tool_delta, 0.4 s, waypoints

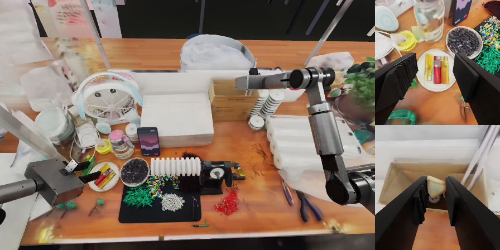R 243 528 558, -17 72 67, 98 9 15, 22. L -320 646 235, 40 76 52, 80 0 -60, 51. Camera 749, 3 83 56, 100 -3 0

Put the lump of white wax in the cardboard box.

R501499505500502502487 L497500501500499500499
